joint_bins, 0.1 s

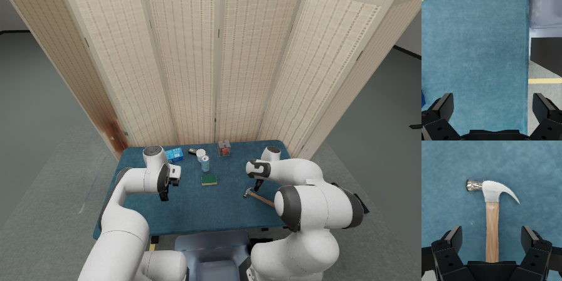R joints -11 2 5 -144 5 139 -113, 433 -289 122, -11 7 -99, 84 -52 -13, 65. L joints 0 -40 -1 -154 -1 113 46, 328 243 297, -2 0 -100, -100 2 2, 85. Camera -87 42 1128, 68 -3 -73, -4 -100 1

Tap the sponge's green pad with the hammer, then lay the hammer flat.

128 128 128 128 128 128 128 195 128 128 128 128 128 128 128 255
